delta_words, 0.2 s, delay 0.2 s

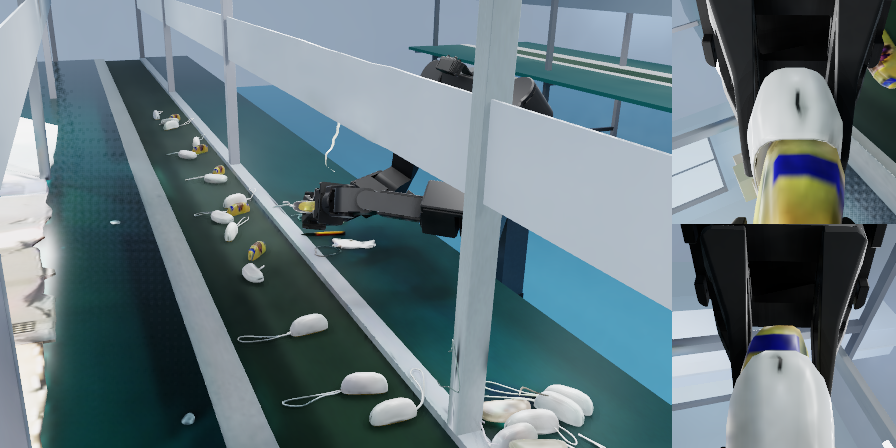R -56 598 1761, 1 -41 -91, 7 -91 41, 29. L -48 579 1720, -43 35 83, -6 91 -41, 28. Camera 808, 0 34 94, 100 0 0

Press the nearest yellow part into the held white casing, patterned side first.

R up 2 ccw 1 close 13 L left 1 down 1 near 1 tipaway 0 close 17
